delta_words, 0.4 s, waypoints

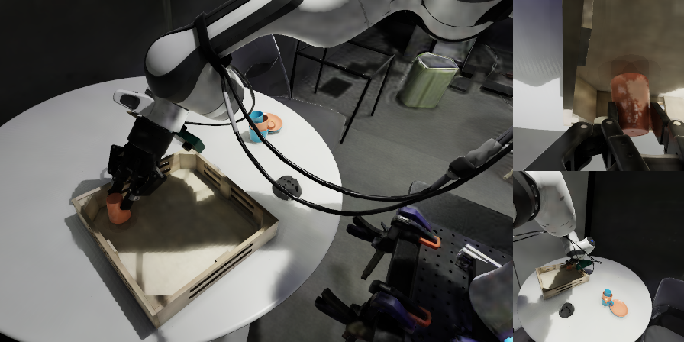R -221 483 410, -39 75 -53, 81 0 -59, 32. Camera 542, 7 68 73, 100 -10 0

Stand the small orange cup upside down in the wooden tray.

R left 4 down 15 near 4 tipaway 0 close 32
